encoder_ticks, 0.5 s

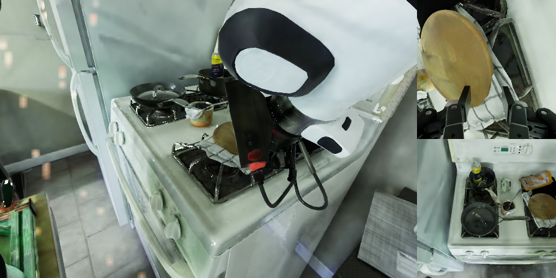R joints -8 8 -19 -121 45 120 -26, 555 -140 84, 27 50 -82, -38 -73 -57, 42. Camera 231 -365 341, 53 66 -53, 79 -61 4
1959,2138,1828,674,2559,3417,1751,42

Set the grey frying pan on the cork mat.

1971,2074,1829,642,2521,3416,1802,41
